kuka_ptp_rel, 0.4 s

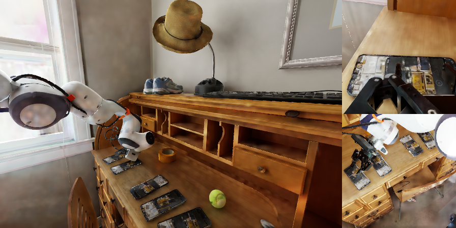R joints -16 67 20 -70 49 117 51, 721 162 208, 0 87 -49, 100 1 1, 58. Camera 232 -642 638, 78 60 -19, 61 -79 0

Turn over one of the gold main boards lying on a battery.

PTP_REL {A1 -0.12, A2 -0.12, A3 0.08, A4 -0.29, A5 -0.04, A6 0.16, A7 -0.39}
GRIP(57.7)
